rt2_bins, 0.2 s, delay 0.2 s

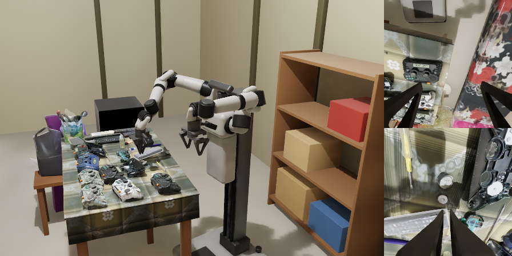R 452 -131 65, 0 -3 -100, 100 0 0, 9. L 390 271 211, 0 0 -100, -1 100 0, 89. Base. Camera 1162 1432 816, -52 -79 -34, -84 55 0

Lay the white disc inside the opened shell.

0 126 126 125 130 128 129 230 128 128 128 128 128 128 3 128 128 128
